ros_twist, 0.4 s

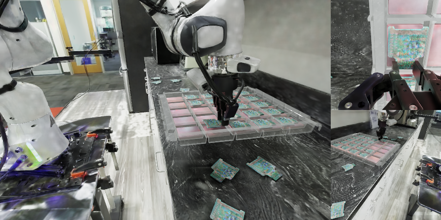R 609 -107 46, 10 -2 -99, 9 100 -1, 29. Camera 334 -521 324, 17 88 -45, 98 -21 -3

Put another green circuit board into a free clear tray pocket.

twist: {linear: {x: -0.002, y: 0.002, z: -0.011}, angular: {x: -0.01, y: 0.01, z: 0.00}}
gripper: {position: 0.000}
